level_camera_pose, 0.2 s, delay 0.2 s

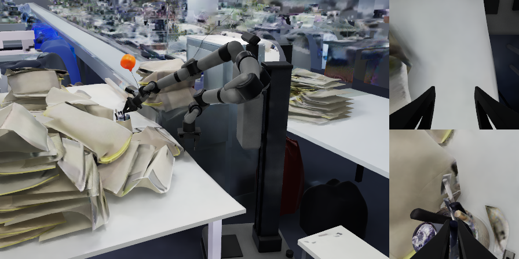R -418 691 2217, -76 64 11, 45 40 80, 8. L -23 686 1629, 2 100 3, 99 -2 11, 43. Camera 812, 0 34 94, 100 0 0
R396673804424564511545540580008 L494671657502600503599498511043

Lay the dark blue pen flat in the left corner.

R395666807423563512545540579000 L493671659502600509599498511044
